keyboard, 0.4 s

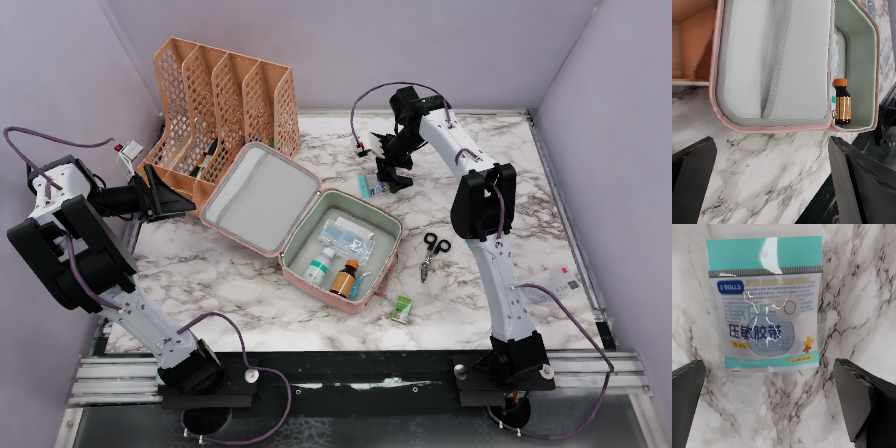R 139 806 610, -44 90 1, -14 -8 99, 88. L -329 689 434, 77 42 48, 58 -77 -27, 79. Camera 854, 0 87 49, 100 0 0

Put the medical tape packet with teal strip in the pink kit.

L> x1
